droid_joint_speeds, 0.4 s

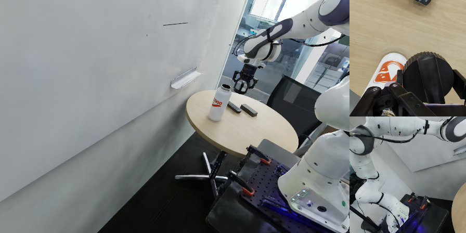R joints -59 36 12 -100 -9 136 -136, 452 -491 214, 2 1 -100, -100 -4 -2, 68. Camera 165 678 685, 42 -71 -56, -77 -61 19

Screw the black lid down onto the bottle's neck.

[0.01, -0.27, 0.13, -0.20, -0.01, -0.04, -0.33, 0.67]
